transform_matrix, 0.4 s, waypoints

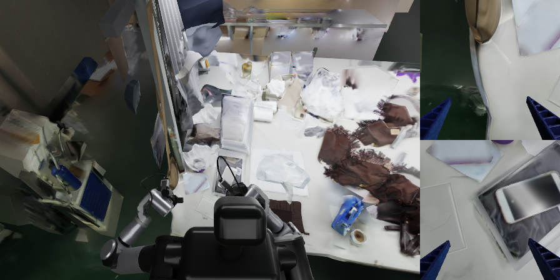R 367 -28 116, 43 34 -83, 73 -68 10, 103. L 335 301 109, 41 1 -91, 5 -100 1, 102. Camera -122 44 1356, 57 2 -82, 0 -100 -3
right matrix: 0.534 0.727 0.432 0.367 0.649 -0.680 0.341 -0.028 0.541 0.099 -0.835 0.116; gripper: 0.103
left matrix: 0.911 0.046 0.410 0.335 0.046 -0.999 0.010 0.301 0.410 0.010 -0.912 0.109; gripper: 0.102

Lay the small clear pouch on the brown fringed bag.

right matrix: 0.464 0.874 0.144 0.337 0.841 -0.486 0.238 0.052 0.279 0.011 -0.960 0.076
left matrix: 0.908 0.181 0.377 0.300 0.167 -0.983 0.070 0.396 0.384 0.000 -0.923 0.109; gripper: 0.103
